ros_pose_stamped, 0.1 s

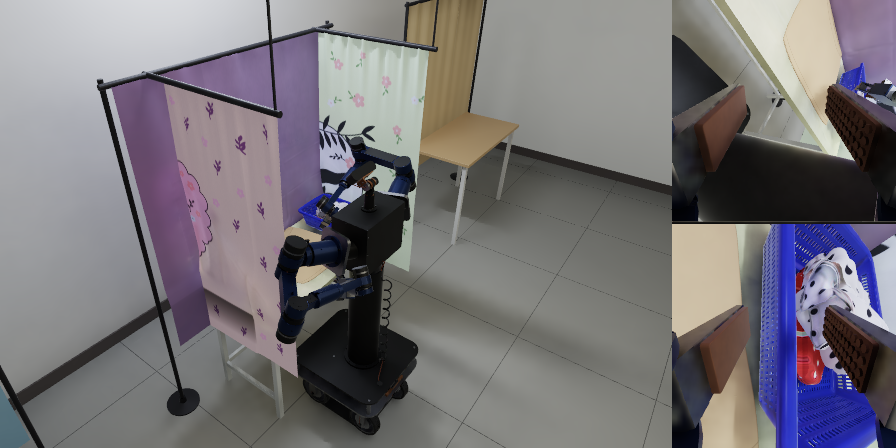R 427 -290 136, 59 -50 -63, 1 -78 63, 49. L 6 160 182, 73 -38 -56, 38 -45 80, 54. Camera -1039 1511 1625, 51 -66 -55, -79 -61 0
right_pose: {position: {x: 0.4268, y: -0.2904, z: 0.1365}, orientation: {x: 0.896, y: 0.109, z: 0.291, w: 0.316}}
right_gripper: {position: 0.0488}
left_pose: {position: {x: 0.0062, y: 0.1601, z: 0.1818}, orientation: {x: 0.803, y: 0.371, z: 0.287, w: 0.369}}
left_gripper: {position: 0.0537}

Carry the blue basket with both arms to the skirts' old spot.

finished: true
